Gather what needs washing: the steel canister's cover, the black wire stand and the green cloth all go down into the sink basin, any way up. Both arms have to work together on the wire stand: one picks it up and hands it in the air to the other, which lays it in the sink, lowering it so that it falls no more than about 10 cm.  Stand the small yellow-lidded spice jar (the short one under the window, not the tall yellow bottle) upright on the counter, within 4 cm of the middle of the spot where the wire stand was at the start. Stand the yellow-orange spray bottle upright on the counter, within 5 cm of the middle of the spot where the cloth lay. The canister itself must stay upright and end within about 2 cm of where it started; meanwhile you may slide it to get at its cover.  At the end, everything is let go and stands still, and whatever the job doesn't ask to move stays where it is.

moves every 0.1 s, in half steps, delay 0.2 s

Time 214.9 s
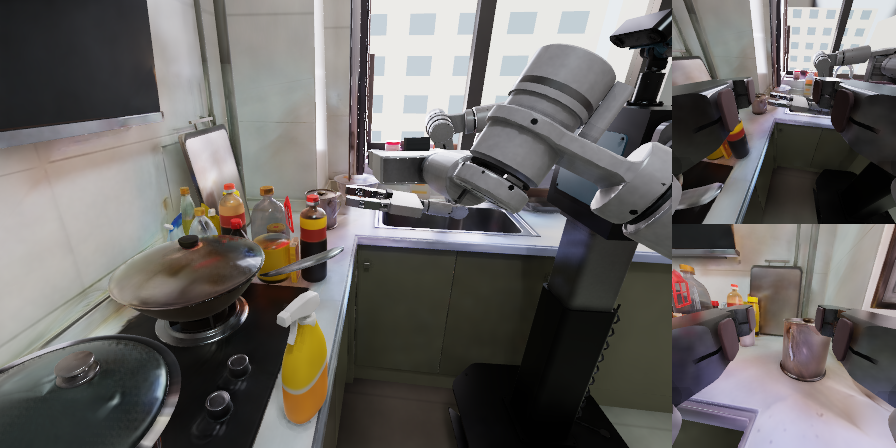C523 R512601562401484501502496600101e596539562 L537537433499514599600500501101e605545287

R438448523501528504500e498456489
R429442525500536502500e499444487
R427438523495540497500e501436488
R432444514488540491500e505428489
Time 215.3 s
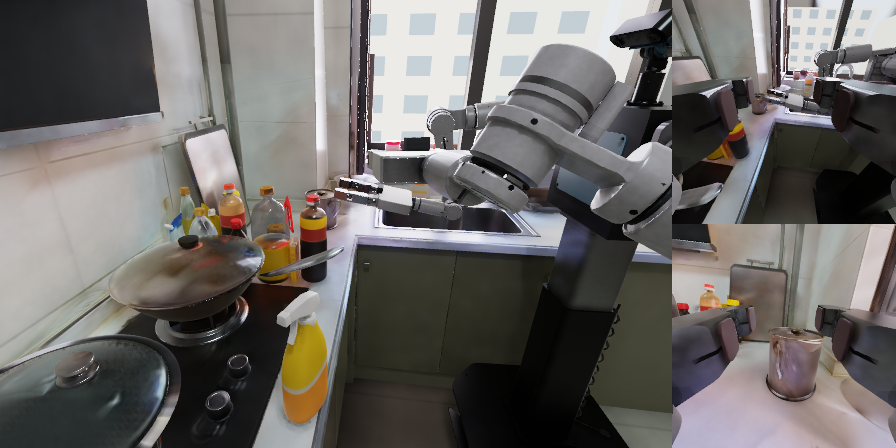C523 R502593568403483519520494598101e595532561 L537537433499514599600500501101e605545287

R438450501481536486500e506426489
R447462480476530478500e510424490
R456472460473522476500e514428491
R464478439471514475500e514436493
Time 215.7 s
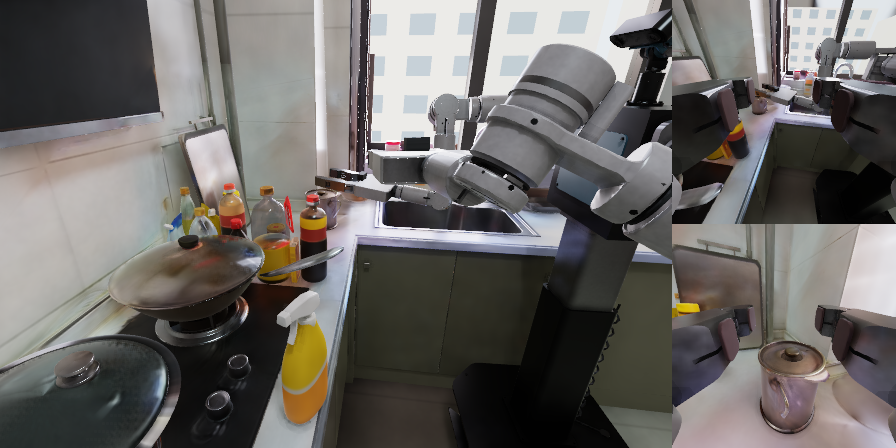C523 R489584571412495547547499588101e596518558 L537537433499514599600500501101e605545287

R471482424472506478500e515444495
R479484420474500480500e513454497
R486486432479498485500e513464499
R493488458487498493500e506478499
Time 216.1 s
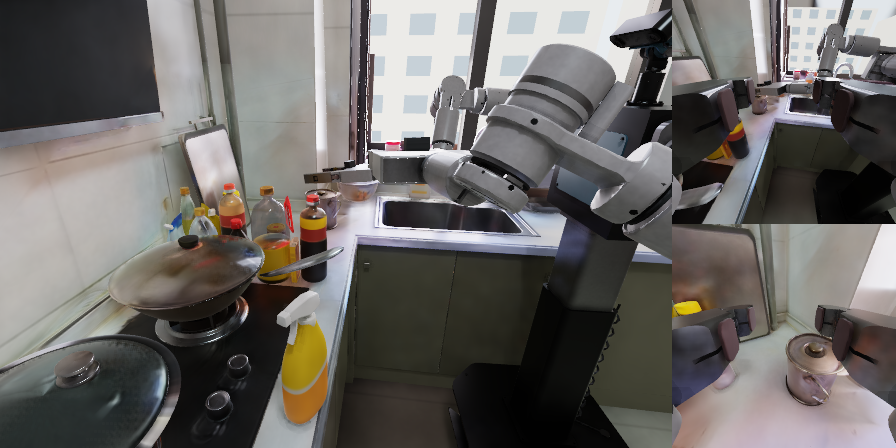C523 R482581558418522553555506583101e599506557 L537537433499514599600500501101e605545287

R498494483e502492498
hold
hold
hold
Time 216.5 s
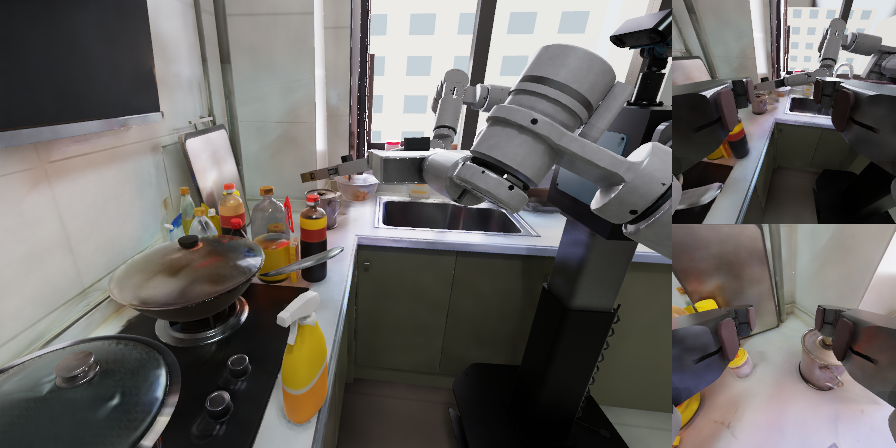C523 R481579551419529550555510583101e601501557 L537537433499514599600500501101e605545287

hold
hold
hold
hold
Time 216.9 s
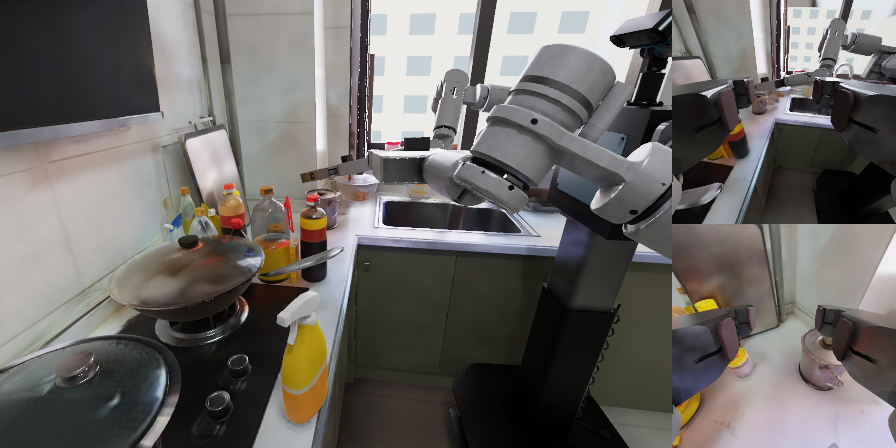C523 R481579551419529550555510583101e601501557 L537537433499514599600500501101e605545287

hold
R500500508500502498500e500498502
R500504529502506492500e501496506
R500508555501512486500e501494513
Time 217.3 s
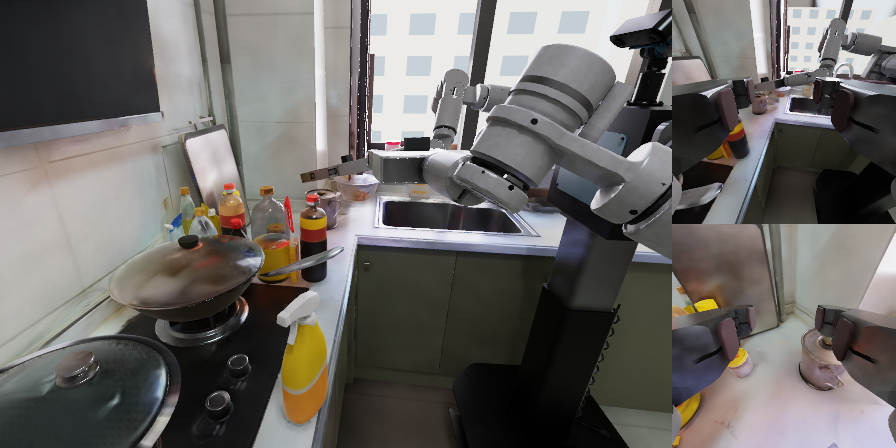C523 R481579551419530550555509583101e601501557 L537537433499514599600500501101e605545287

R504512577498518481500e502492519
R508518588493520476500e505490524
R514526587490518471500e506486528
R519530582484518468500e506486528
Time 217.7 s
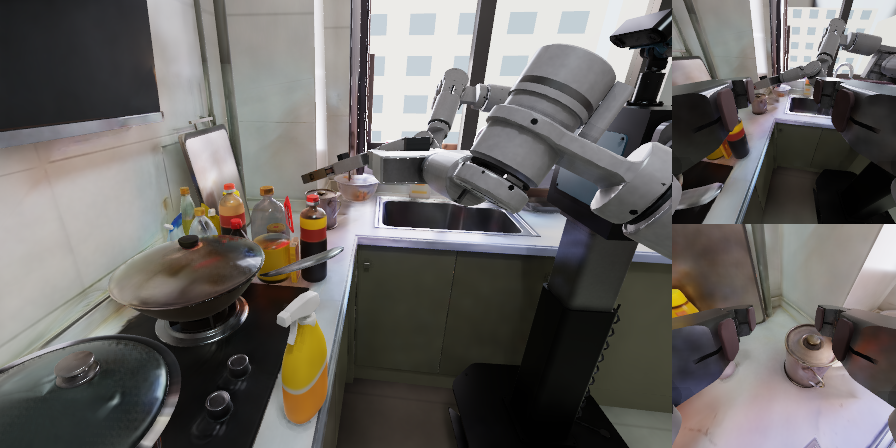C523 R482582562428540557563501578101e601500559 L537537433499514599600500501101e605545287

R522534566480516469500e506488528
R523534546476510470500e508488530
R520532529471506473500e509486533
R516524512470504479500e510486531
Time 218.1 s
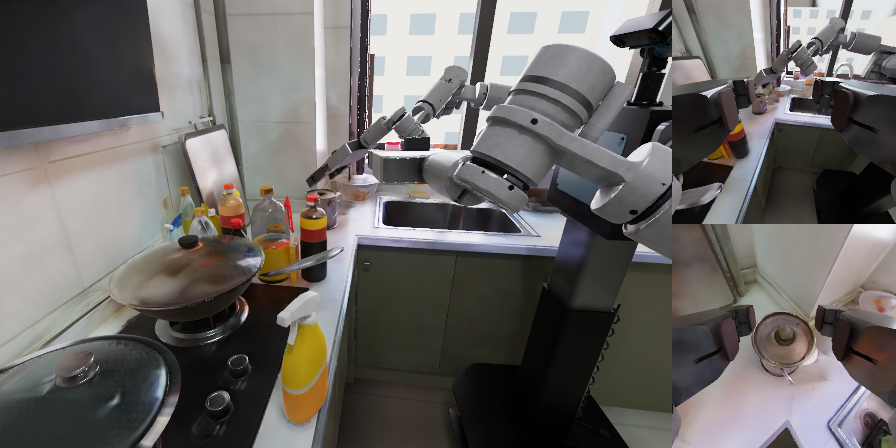C523 R487590577448562558570493571101e602498565 L537537433499514599600500501101e605545287

R509518498471500483500e509490524
R502512490474498488500e507492522
R500504490479498493500e505494515
R499500494488498497500e504496509
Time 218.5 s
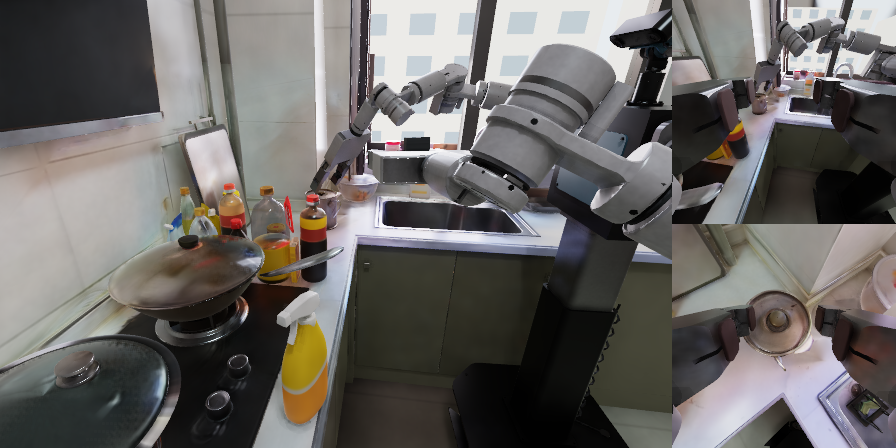C523 R490596579460580543570497571101e604495570 L537537433499514599600500501101e605545287

Re500500502
hold
hold
hold
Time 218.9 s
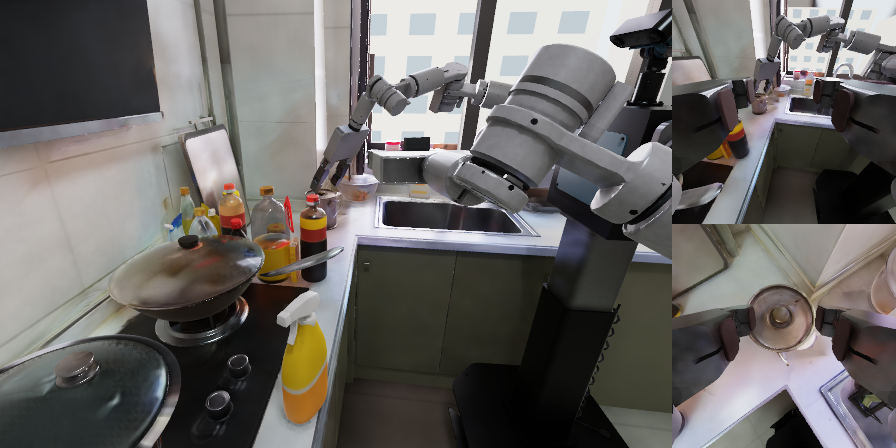C523 R490596577461584537569500572101e605494573 L537537433499514599600500501102e605545287

hold
hold
hold
hold
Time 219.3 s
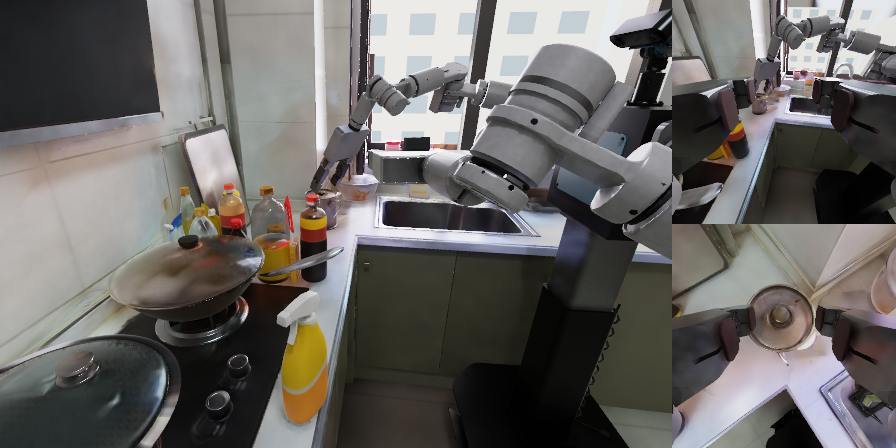C523 R490596577461584537569501572101e605494573 L537537433499514599600500501101e605545287

hold
hold
hold
hold
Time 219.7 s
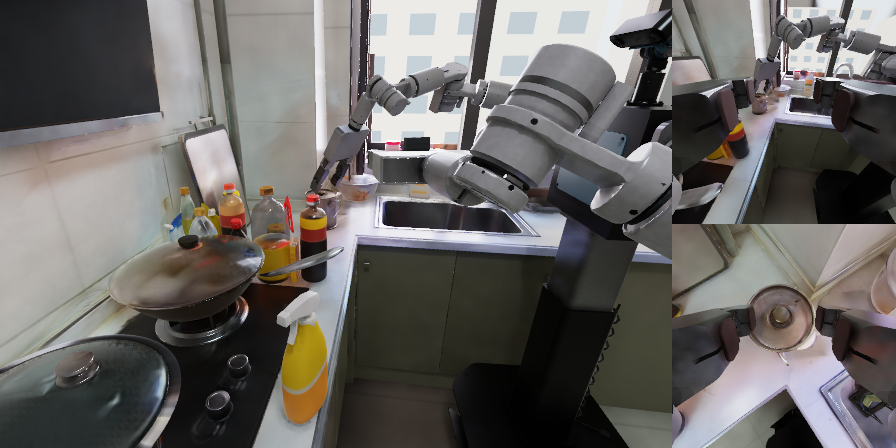C523 R490596577461584537569501572101e605494573 L537537433499514599600500501101e605545287

hold
hold
hold
hold
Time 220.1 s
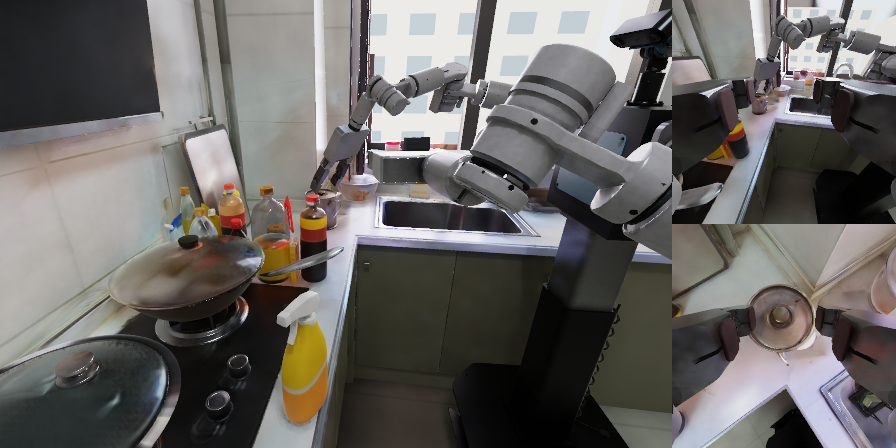C523 R490596578461584537569501572101e605494573 L537537433499514599600500501102e605545287

hold
hold
hold
hold
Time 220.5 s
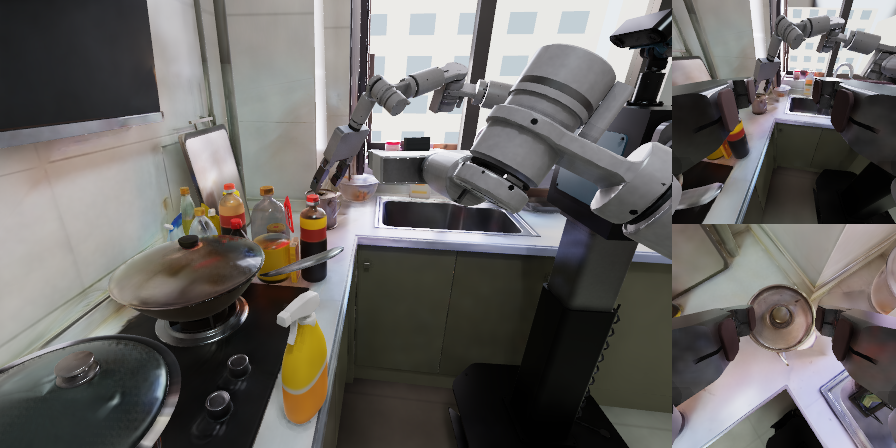C523 R490596577461584537569501572101e605494573 L537537433499514599600500501101e605545287

hold
hold
hold
hold
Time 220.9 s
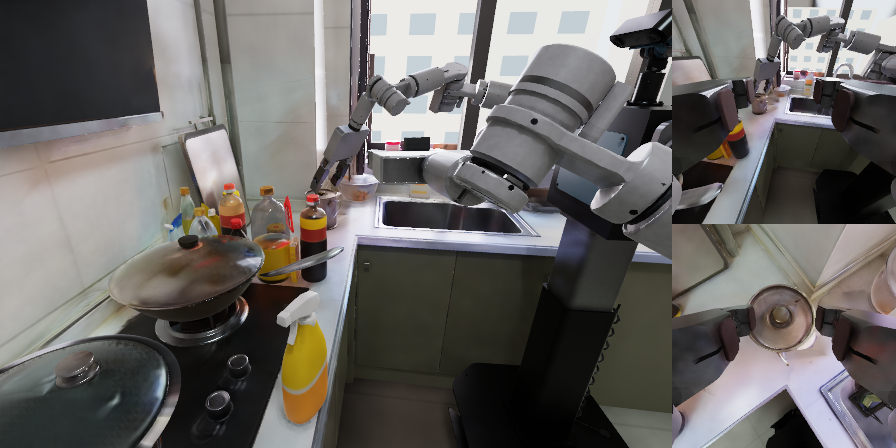C523 R490596578461584537569501572101e605494573 L537537433499514599600500501101e605545287

hold
hold
hold
hold
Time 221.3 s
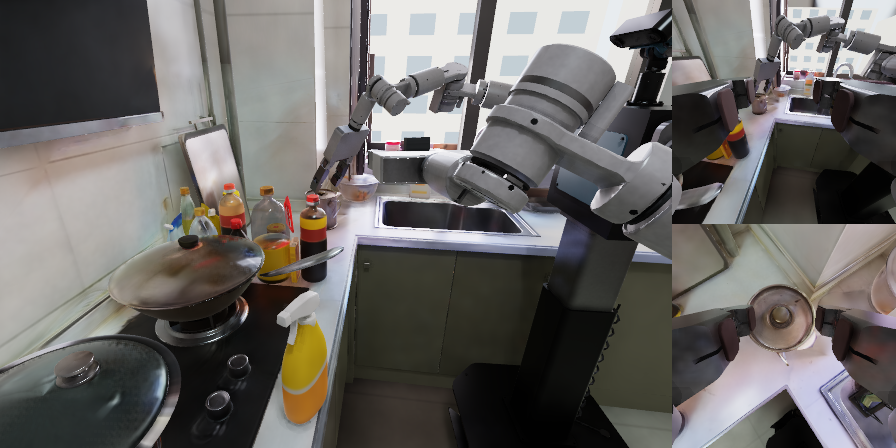C523 R490596577461584537569501572101e605494573 L537537433499514599600500501102e605545287

hold
hold
hold
hold
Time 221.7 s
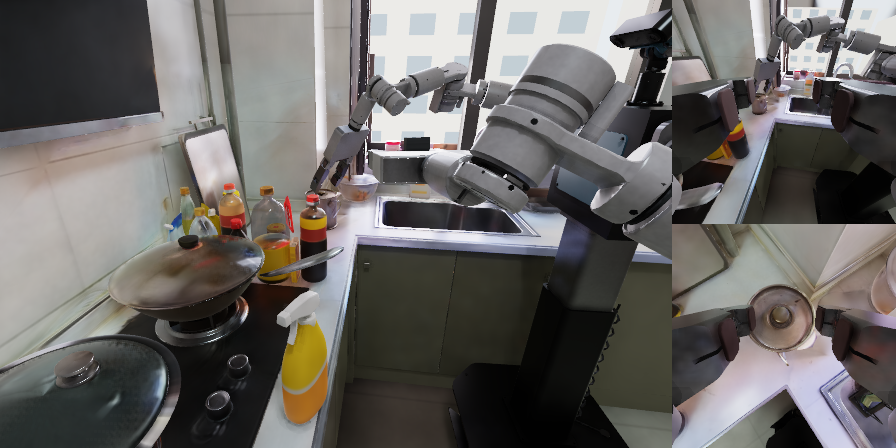C523 R490596577461584537569501572101e605494573 L537537433499514599600500501101e605545287

hold
hold
hold
hold
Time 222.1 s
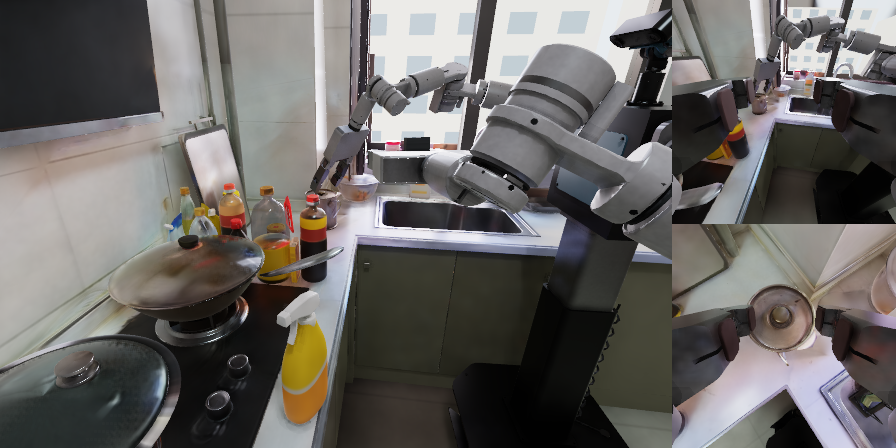C523 R490596577461584537569501572101e605494573 L537537433499514599600500501101e605545287

hold
hold
hold
hold
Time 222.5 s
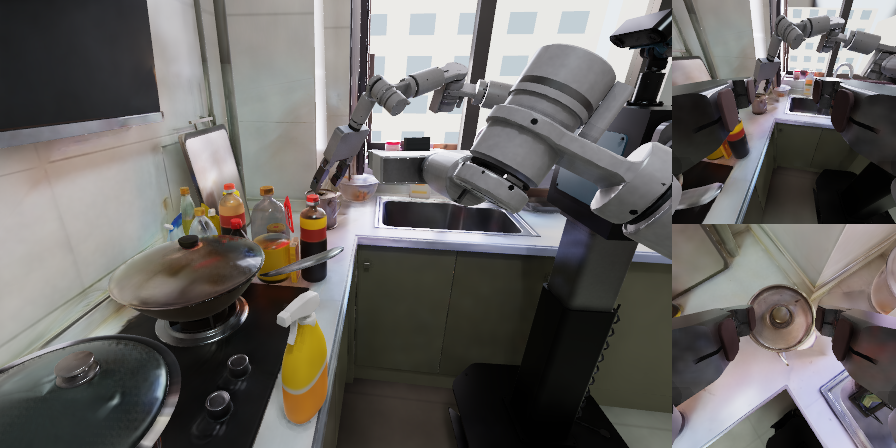C523 R490596577461584537569501572101e605494573 L537537433499514599600500501101e605545287

hold
hold
hold
hold
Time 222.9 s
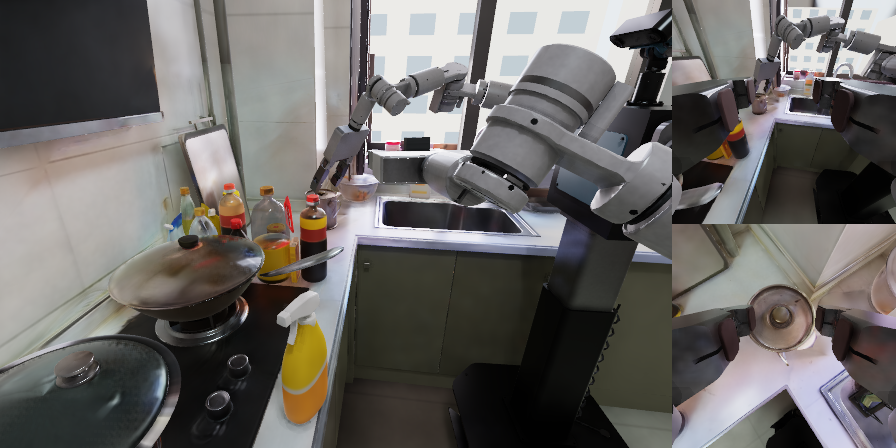C523 R490596577461584537569501572101e605494573 L537537433499514599600500501101e605545287

hold
hold
hold
hold
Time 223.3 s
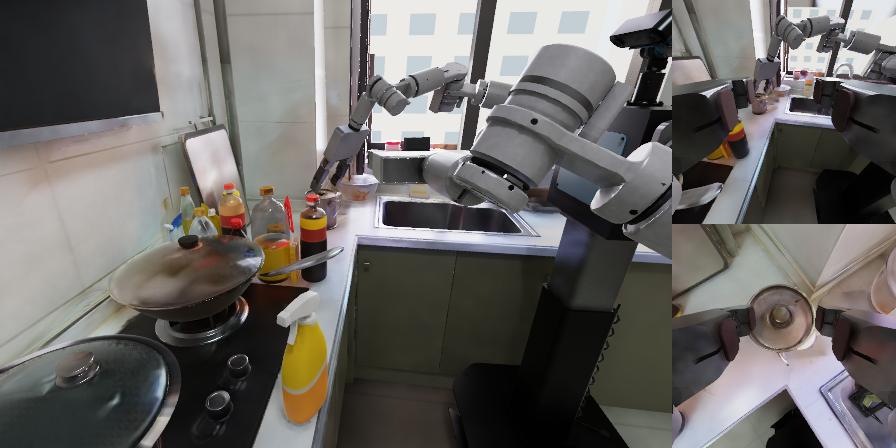C523 R490596577461584537569501572101e605494573 L537537433499514599600500501101e605545287

hold
hold
hold
hold
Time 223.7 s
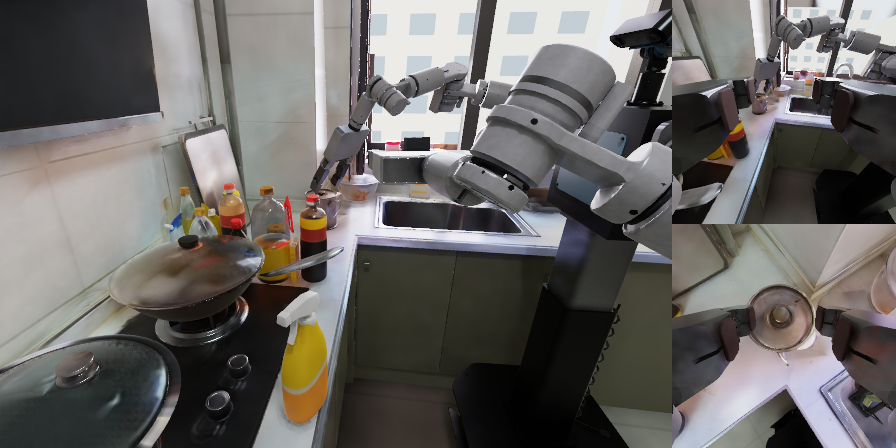C523 R490596577461584537569501572101e605494573 L537537433499514599600500501101e605545287

hold
hold
hold
hold
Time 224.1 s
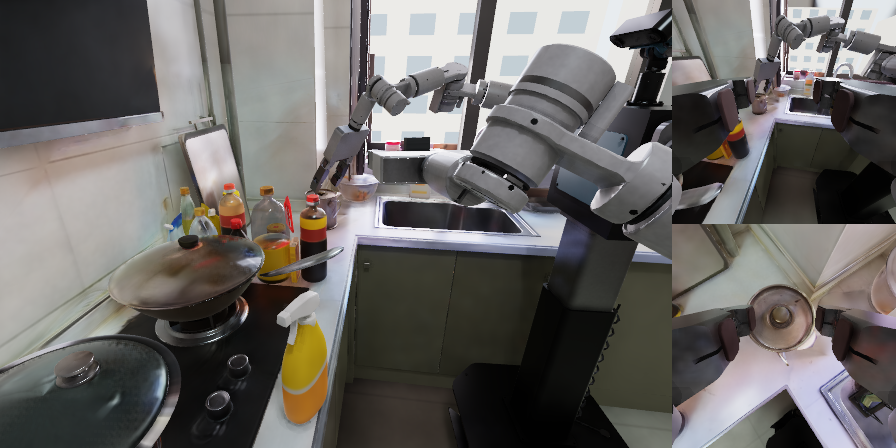C523 R490596577461584537569501572101e605494573 L537537433499514599600500501101e605545287

hold
hold
hold
hold
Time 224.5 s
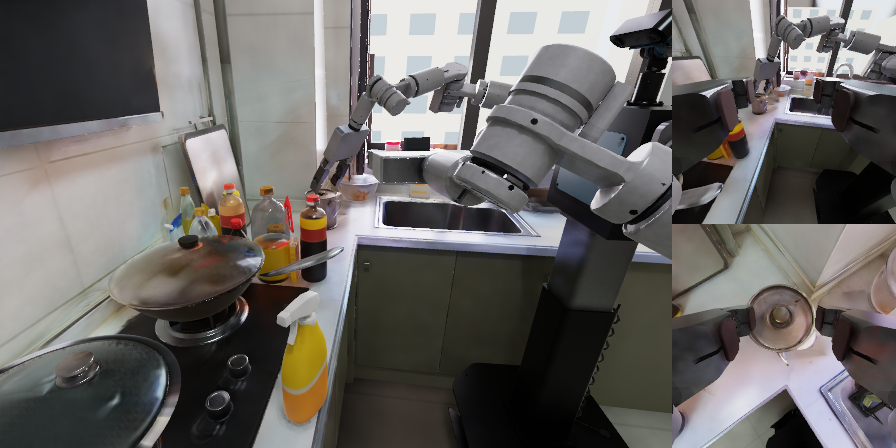C523 R490596577461584537569501572101e605494573 L537537433499514599600500501101e605545287

hold
hold
hold
hold
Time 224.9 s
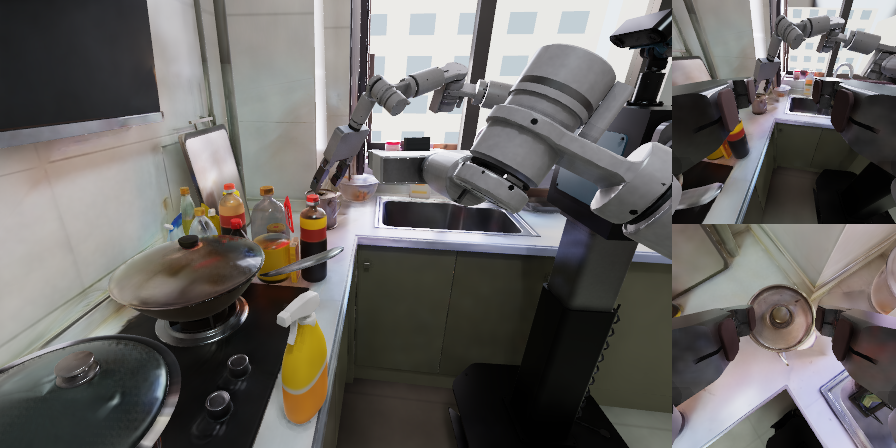C523 R490596577461584537569501572101e605494573 L537537433499514599600500501101e605545287

hold
hold
hold
hold
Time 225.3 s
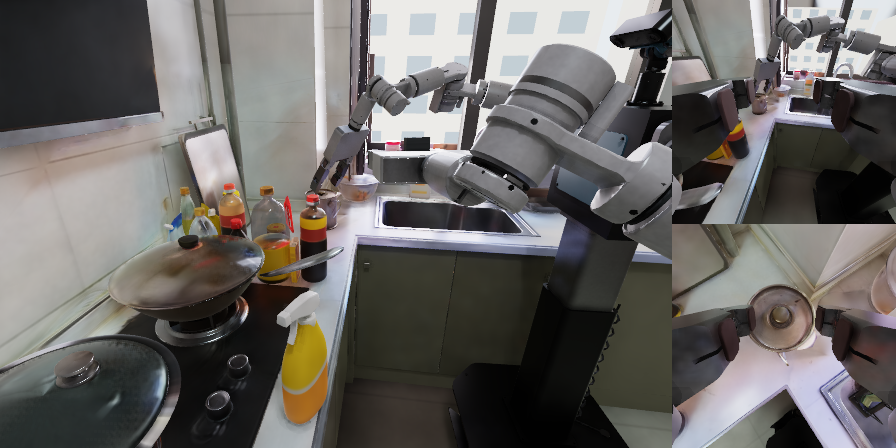C523 R490596577461584537569501572101e605494573 L537537433499514599600500501101e605545287

hold
hold
hold
hold
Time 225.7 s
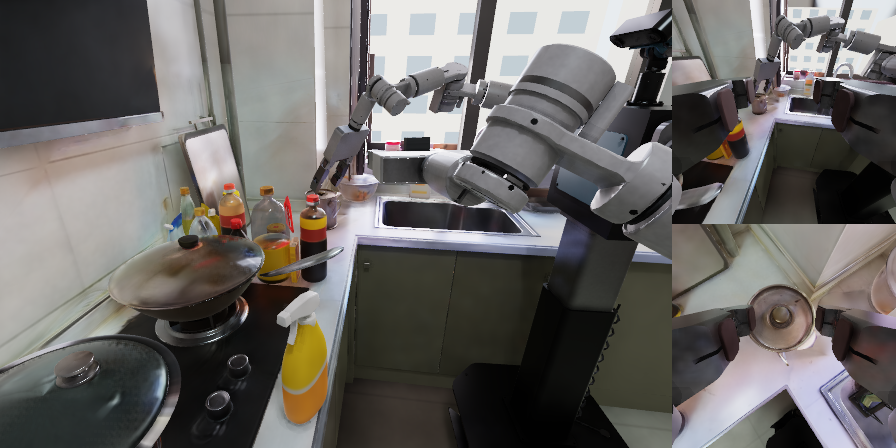C523 R490596577461584537569501572101e605494573 L537537433499514599600500501102e605545287

hold
hold
hold
hold
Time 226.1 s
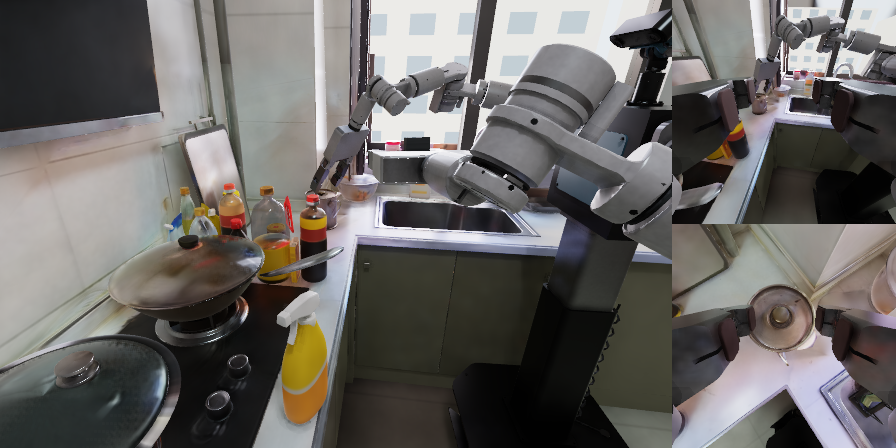C523 R490596577461584537569501572101e605494573 L537537433499514599600500501101e605545287

R498502500500500498460
R498502502500500498460
R496500501500502500493
R498504502500500500488e504488480
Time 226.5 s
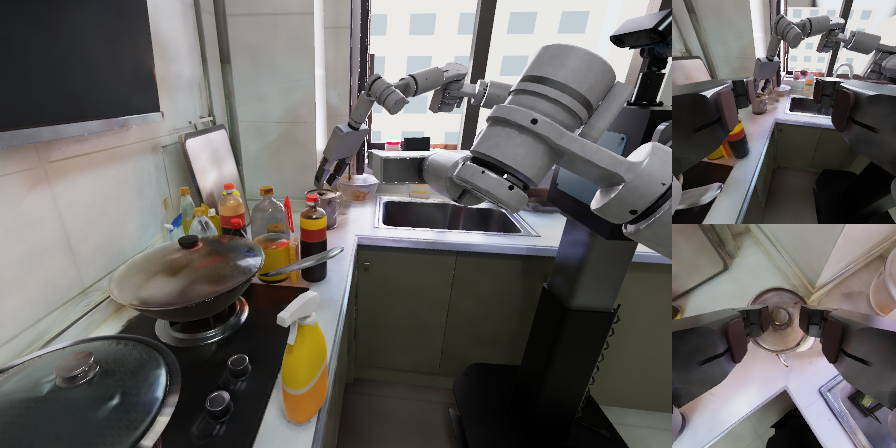C523 R490595579461584537569500572059e605494572 L537537433499514599600500501101e605545287

R496504501e505484479
R494496507
R495500503
R496504501
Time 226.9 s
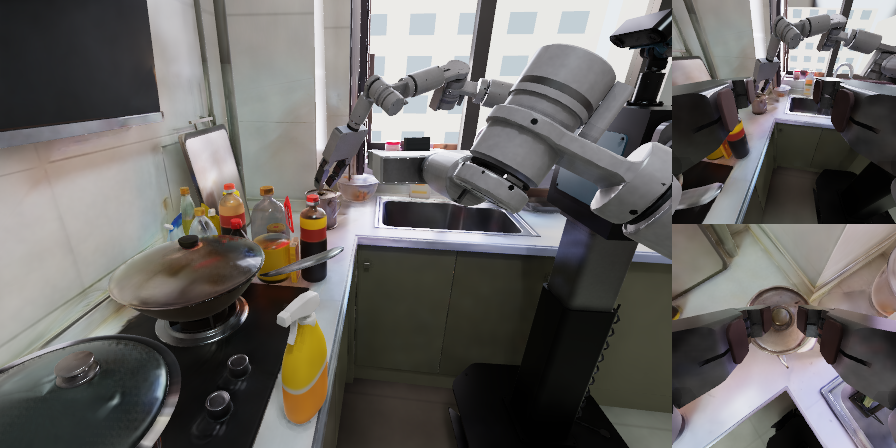C523 R489596579461585537570501572050e605493570 L537537433499514599600500501102e605545287

R496504501
R497502503
R497502503e499498485
R495504503e499498484
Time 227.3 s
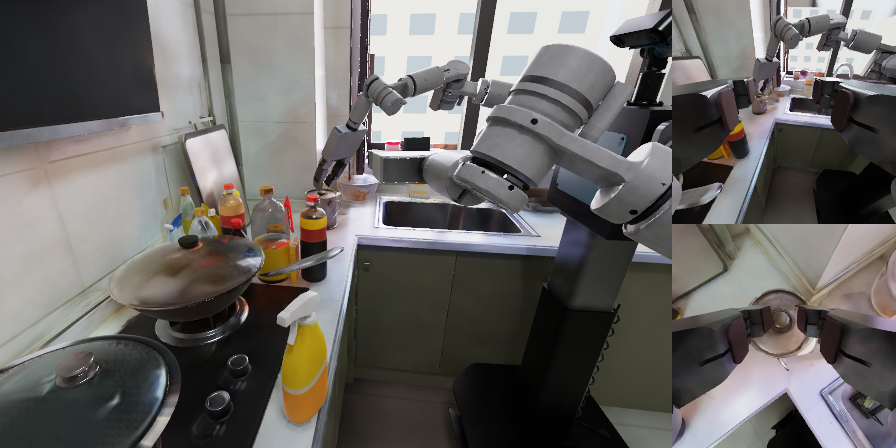C523 R488596579461584537570501572050e605493569 L537537433499514599600500501101e605545287

R495502503
R498502502
R496502501
R495502503
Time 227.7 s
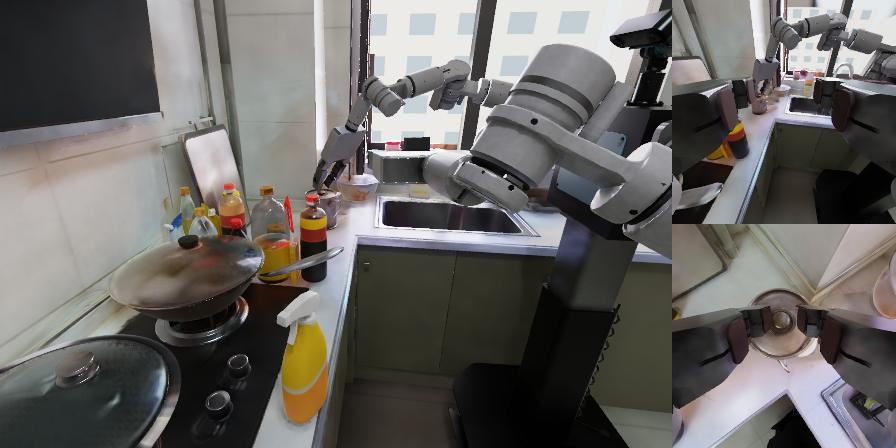C523 R488597580461585537570501572050e605493567 L537537433499514599600500501101e605545287

R495504503
R496504501
R498504502
R498502502
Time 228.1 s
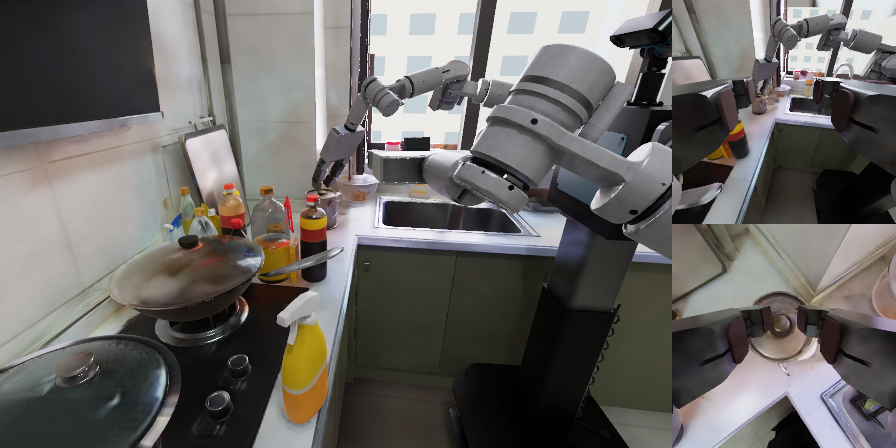C523 R487597581461584537570501572050e605493567 L537537433499514599600500501102e605545287

R496502501
R495504503
R497504503
R498504502498502498500e497504485
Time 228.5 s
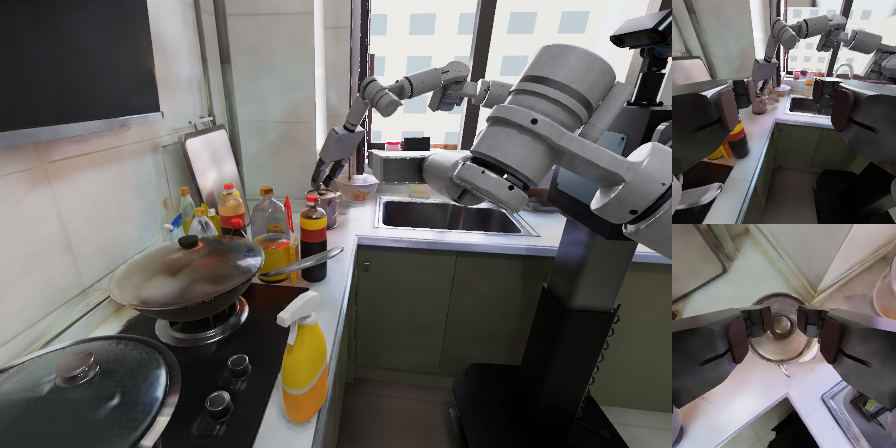C523 R486597581461584537570501572050e604494567 L537537433499514599600500501101e605545287

R496504501e496506483
R496502499
R500502500
R500504500
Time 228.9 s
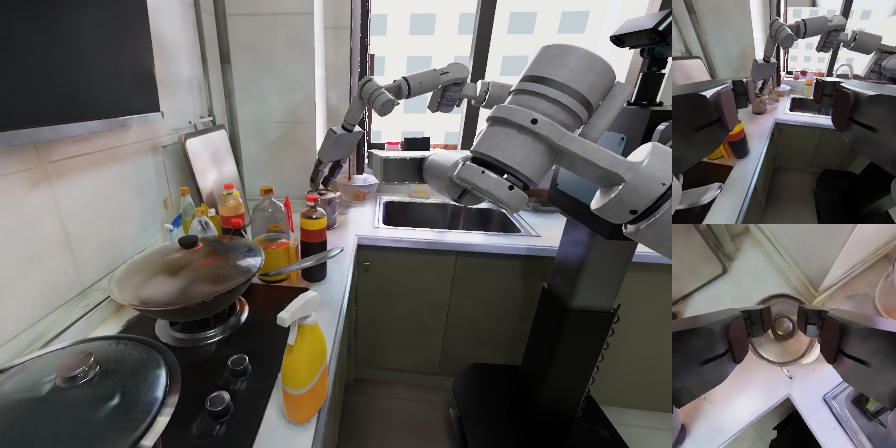C523 R485597581462585536570501571050e603495565 L537537433499514599600500501101e605545287

R500506500
R500506500
R500506502
R500506500
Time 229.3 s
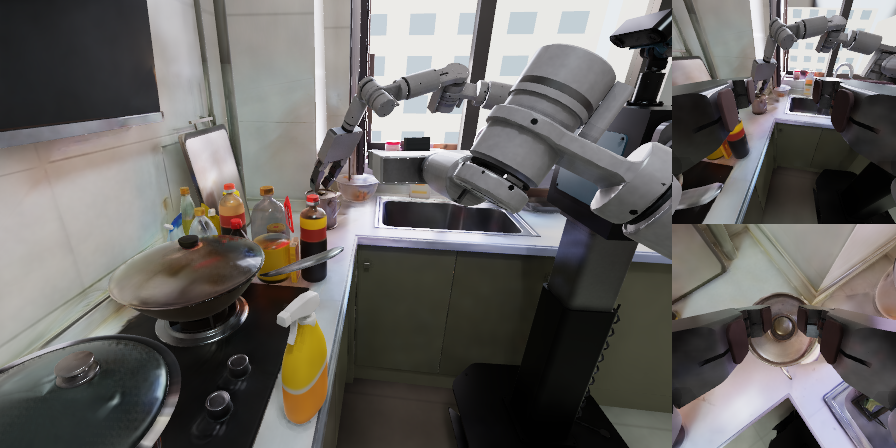C523 R485598581462585537570501571050e603496565 L537537433499514599600500501101e605545287

R500506500
R500506500
R500506500
R500506500
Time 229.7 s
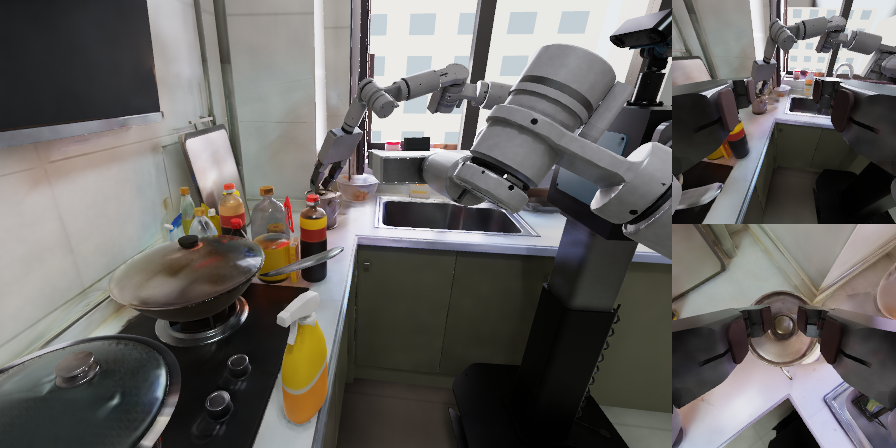C523 R485599581462585536570501572050e603496565 L537537433499514599600500501101e605545287

R500504500
R500504500
R500506500
R500506500
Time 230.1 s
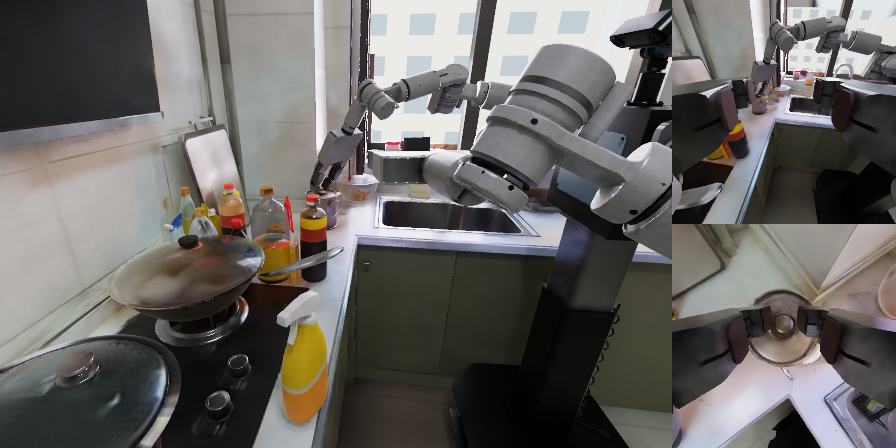C523 R485600580462585536570501572050e603496565 L537537433499514599600500501101e605545287

R500500500
hold
hold
R500498500
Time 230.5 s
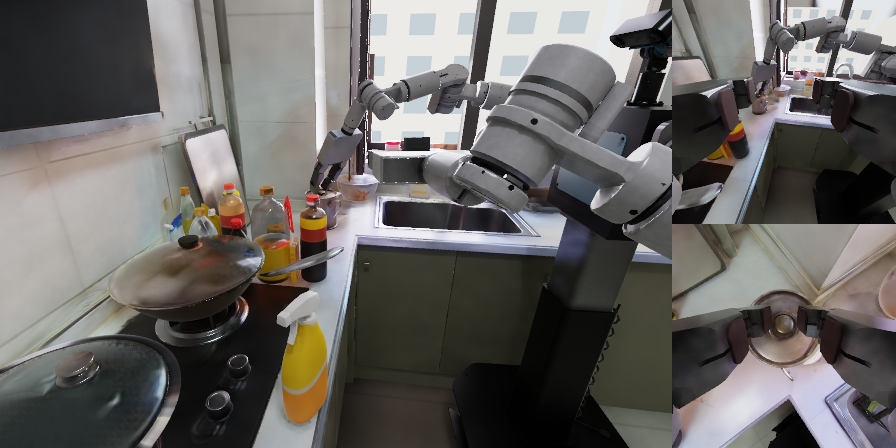C523 R485600580462585537570501572050e603496565 L537537433499514599600500501101e605545287

R502496500
hold
hold
hold
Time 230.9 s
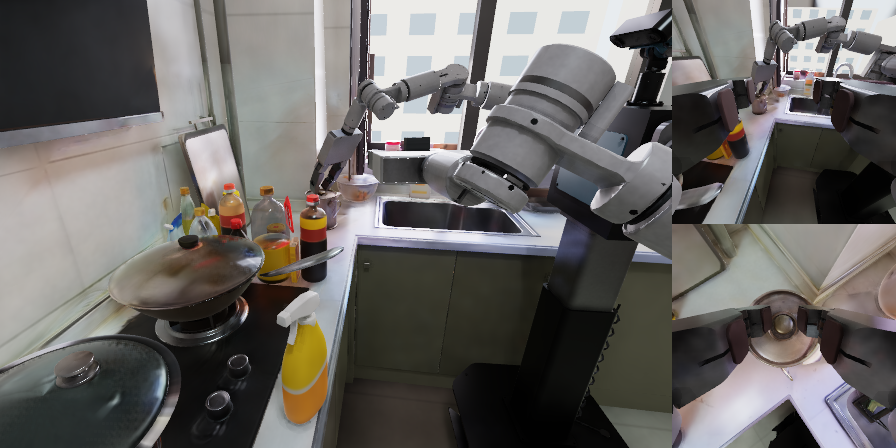C523 R485600580462585537570501571050e603496565 L537537433499514599600500501101e605545287

hold
hold
hold
hold
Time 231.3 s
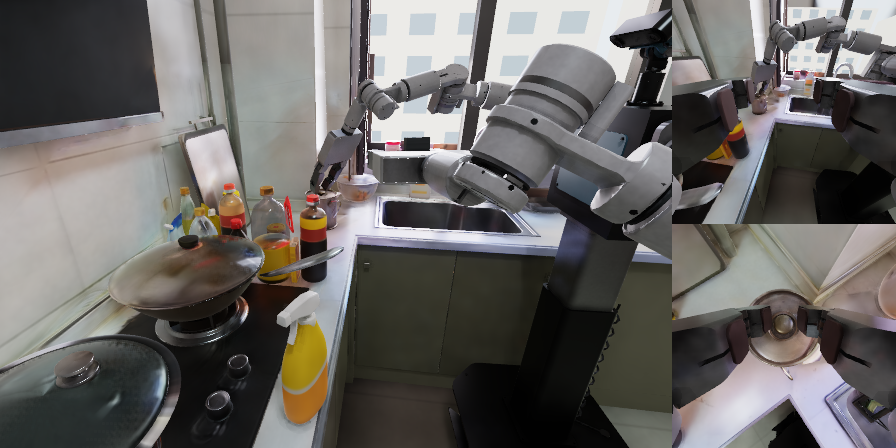C523 R485600580462585537570501571050e603496565 L537537433499514599600500501101e605545287

hold
hold
hold
hold
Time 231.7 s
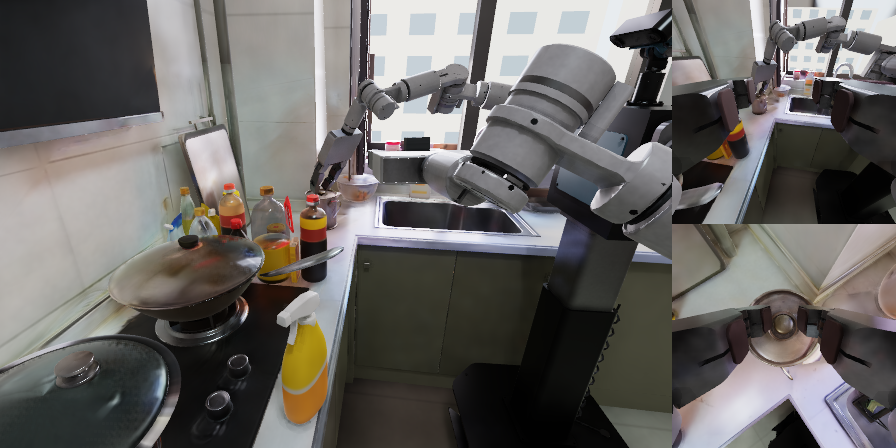C523 R485600580462585537570501571050e603496565 L537537433499514599600500501101e605545287

hold
hold
hold
hold
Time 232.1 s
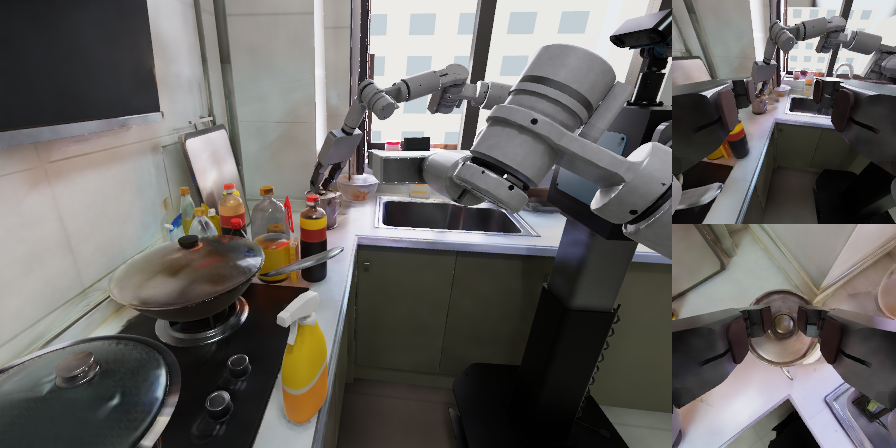C523 R485600580462585537570501571050e603496565 L537537433499514599600500501101e605545287

hold
hold
hold
hold
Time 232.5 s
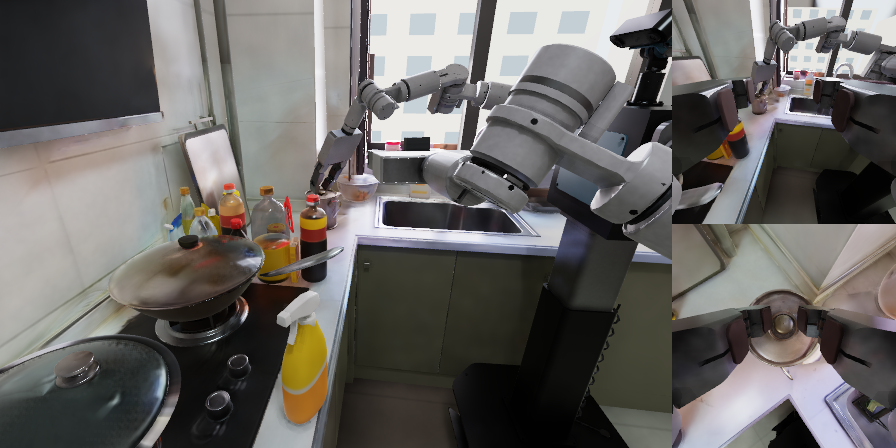C523 R485600580462585537570501571050e603496565 L537537433499514599600500501102e605545287

hold
hold
hold
hold
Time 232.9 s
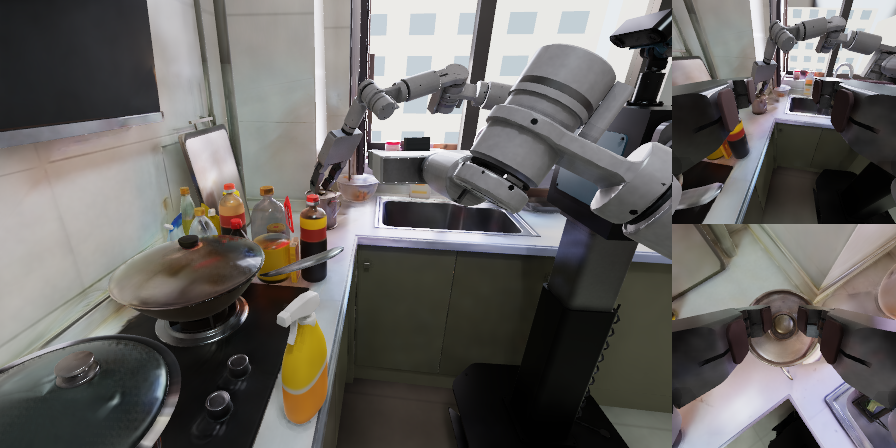C523 R485600580462585537570501571050e603496565 L537537433499514599600500501101e605545287

hold
hold
hold
hold
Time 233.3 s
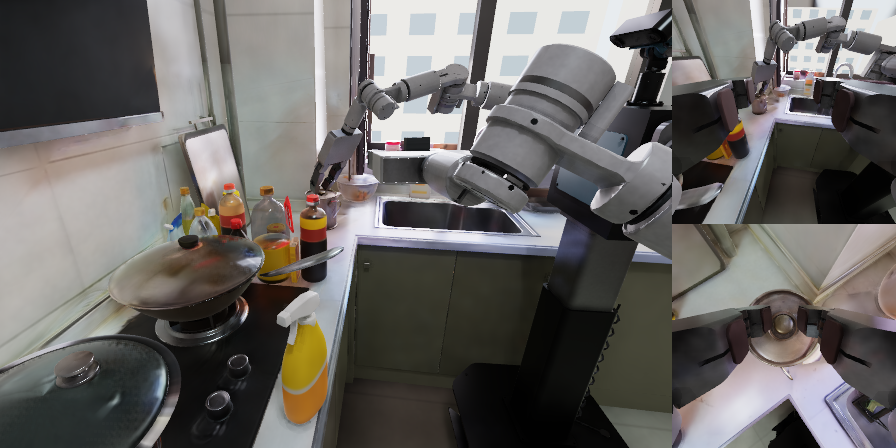C523 R485600580462585537570501572050e603496565 L537537433499514599600500501101e605545287

hold
hold
hold
hold
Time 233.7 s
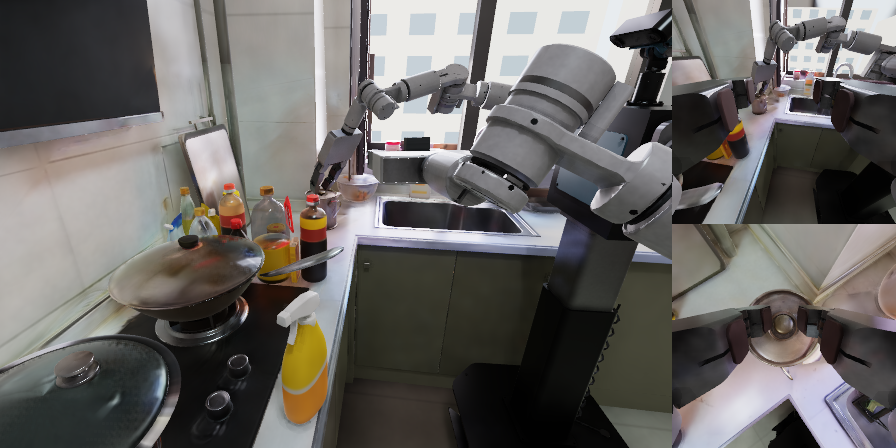C523 R485600580462585537570501572050e603496565 L537537433499514599600500501102e605545287

hold
hold
hold
hold
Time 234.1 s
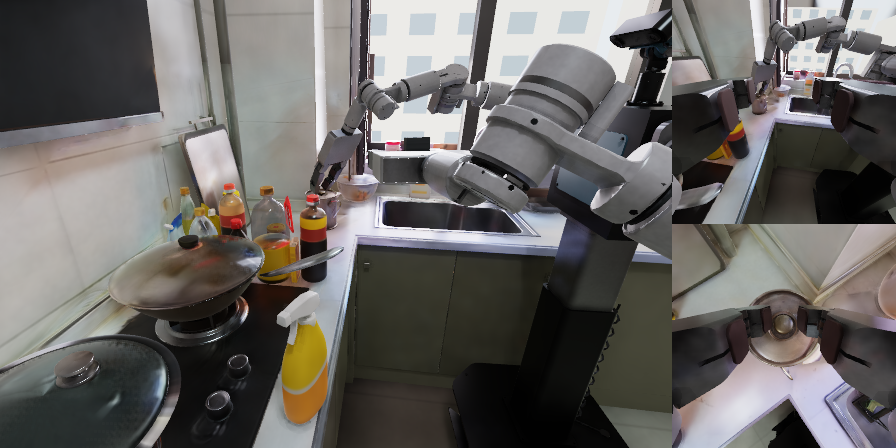C523 R485600580462585537570501572050e603496565 L537537433499514599600500501101e605545287

hold
hold
hold
hold
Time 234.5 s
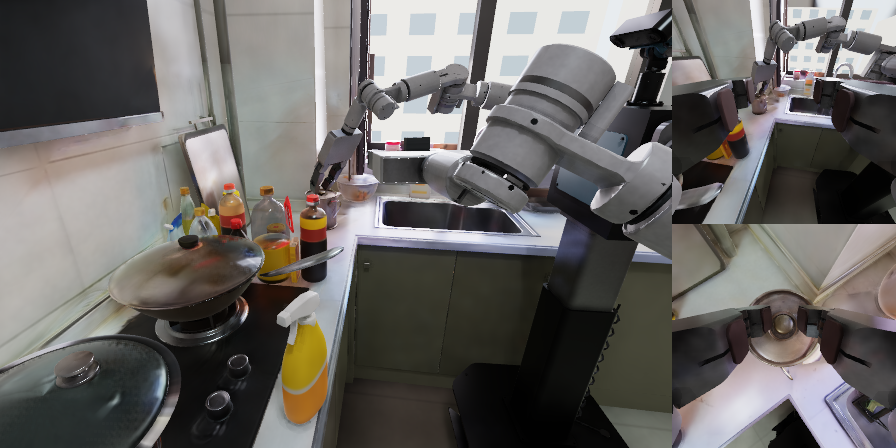C523 R485600580462585537570501572050e603496565 L537537433499514599600500501101e605545287

hold
hold
hold
hold
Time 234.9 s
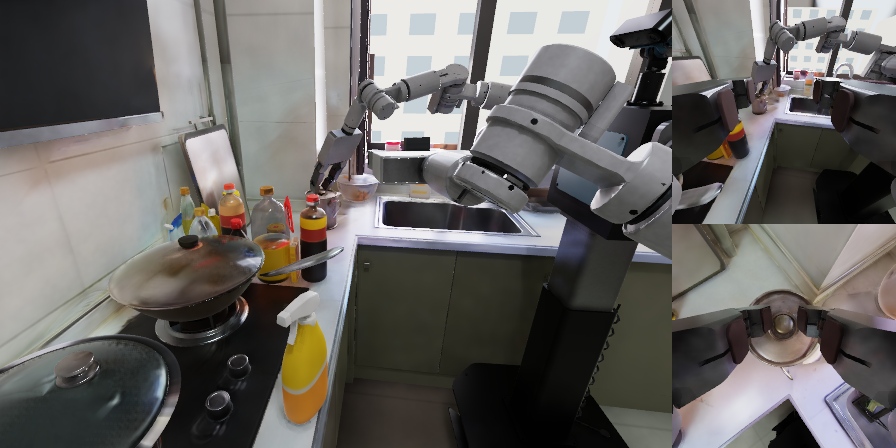C523 R485600580462585537570501572050e603496565 L537537433499514599600500501102e605545287

hold
hold
hold
hold
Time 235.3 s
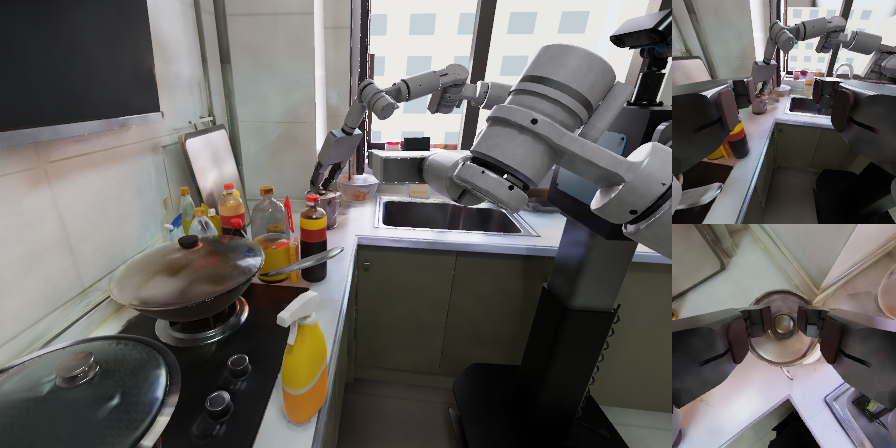C523 R485600580462585537570501572050e603496565 L537537433499514599600500501101e605545287

hold
hold
hold
hold
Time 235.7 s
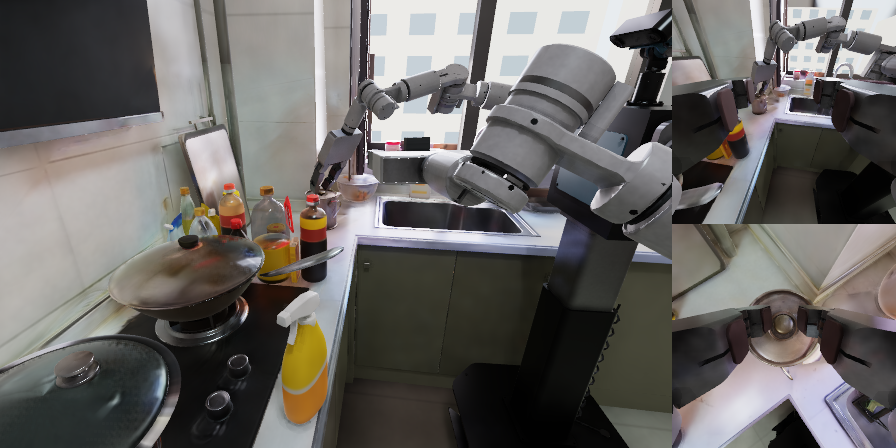C523 R485600580462585537570501572050e603496565 L537537433499514599600500501101e605545287

hold
hold
R500502500500500500491
R498502500500500500491
